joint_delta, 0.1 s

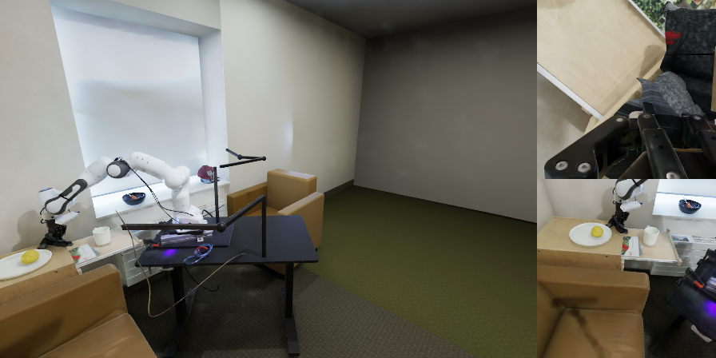R joints 1 65 8 -66 -9 130 12, 751 78 20, 0 0 -100, 6 100 0, 23. Camera -515 1492 817, -3 -96 -27, -100 3 0

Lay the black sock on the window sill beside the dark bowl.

R499485500485502500504477
